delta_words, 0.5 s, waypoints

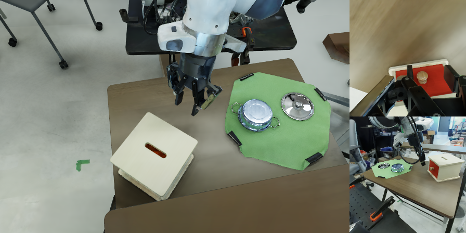R 34 532 307, -12 95 -28, 77 -9 -63, 50. Camera 642, 0 89 46, 100 -1 0

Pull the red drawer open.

R left 10 near 12 tipnear 3 ccw 7 tipleft 8 close 1
